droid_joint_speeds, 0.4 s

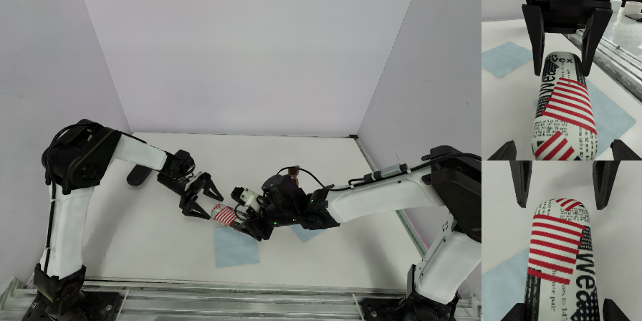R joints 60 99 50 5 -2 -4, 213 -9 86, 32 66 -68, 91 -42 1, 57. L joints -26 122 73 -37 73 83, 264 90 85, -41 -86 -30, -91 42 4, 74. Camera -182 4 656, 76 1 -65, 2 -100 1

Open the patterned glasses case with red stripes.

[0.00, 0.00, 0.00, 0.00, 0.00, 0.00, 0.51, -0.03, 0.02, -0.10, 0.23, 0.00, -0.14, 0.22]
